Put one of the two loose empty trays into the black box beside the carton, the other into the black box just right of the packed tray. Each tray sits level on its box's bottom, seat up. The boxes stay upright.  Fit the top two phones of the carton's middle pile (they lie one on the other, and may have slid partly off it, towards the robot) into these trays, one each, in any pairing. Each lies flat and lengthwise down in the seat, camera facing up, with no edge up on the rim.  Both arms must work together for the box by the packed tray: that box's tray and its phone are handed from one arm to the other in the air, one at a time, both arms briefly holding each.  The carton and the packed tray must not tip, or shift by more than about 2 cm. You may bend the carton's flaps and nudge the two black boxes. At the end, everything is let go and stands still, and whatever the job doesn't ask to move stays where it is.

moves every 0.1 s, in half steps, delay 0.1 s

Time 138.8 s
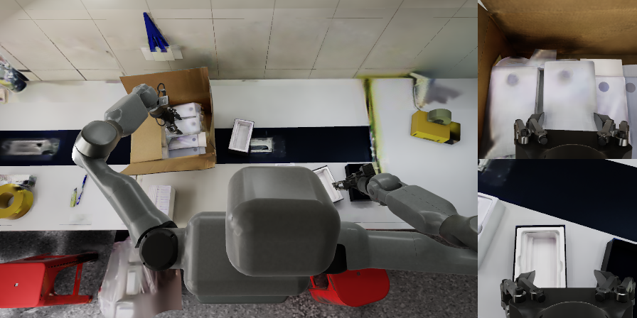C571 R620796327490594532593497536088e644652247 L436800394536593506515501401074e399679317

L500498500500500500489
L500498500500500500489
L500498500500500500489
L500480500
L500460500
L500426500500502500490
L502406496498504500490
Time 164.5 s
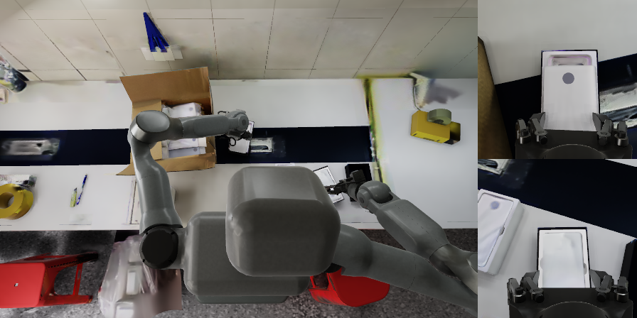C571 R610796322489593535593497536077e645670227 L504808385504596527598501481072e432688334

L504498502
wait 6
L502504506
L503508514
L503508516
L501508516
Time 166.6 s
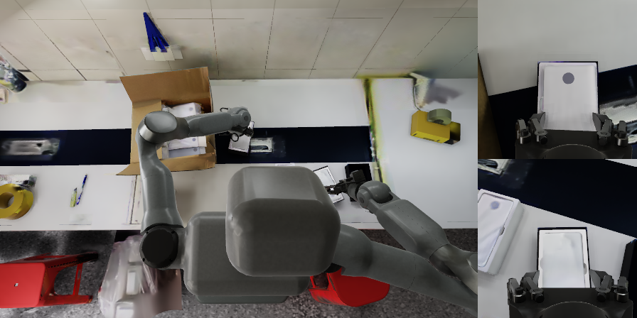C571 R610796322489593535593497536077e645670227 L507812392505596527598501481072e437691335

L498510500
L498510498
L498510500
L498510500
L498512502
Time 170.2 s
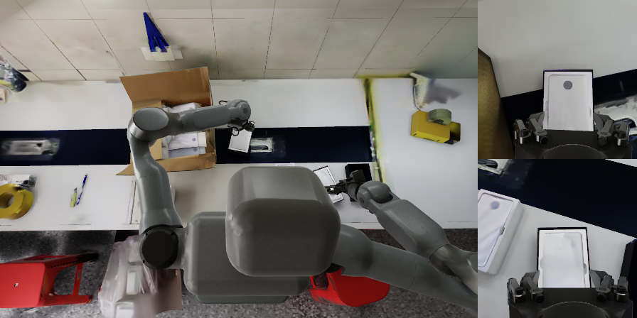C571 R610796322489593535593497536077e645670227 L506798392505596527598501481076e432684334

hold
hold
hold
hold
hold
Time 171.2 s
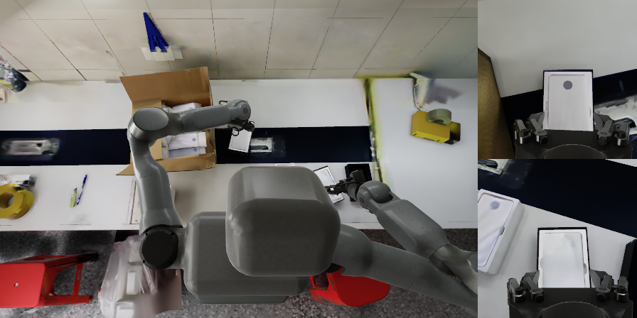C571 R610796322489593535593497536077e645670227 L506798392505596527598501481076e432684334

done
